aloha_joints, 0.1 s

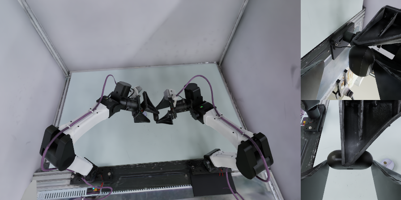R joints 24 69 46 -4 -66 -24, 214 -47 230, -4 98 -18, 100 3 -1, 68. L joints -36 86 66 -25 41 -58, 217 -21 220, 4 -85 -53, 5 -52 85, 80. Camera -186 2 956, 56 -3 -83, -7 -100 -2
[-0.636, 1.508, 1.148, -0.429, 0.718, -1.017, 0.94, 0.427, 1.207, 0.803, -0.068, -1.148, -0.420, 0.80]

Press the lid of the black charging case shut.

[-0.591, 1.459, 1.042, -0.288, 0.821, -1.047, 0.94, 0.429, 1.201, 0.798, -0.062, -1.144, -0.416, 0.32]
